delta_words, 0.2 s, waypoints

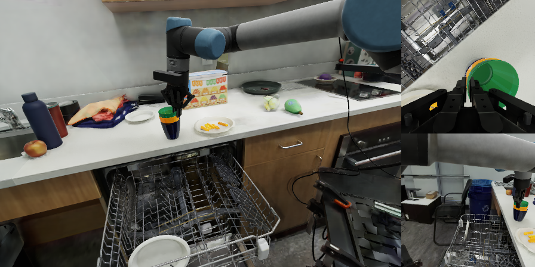R -105 252 689, -14 99 6, -91 -16 38, 5. Camera 366, -3 45 89, 100 7 0

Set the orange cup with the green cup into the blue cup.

R down 7 tipaway 0 close 5
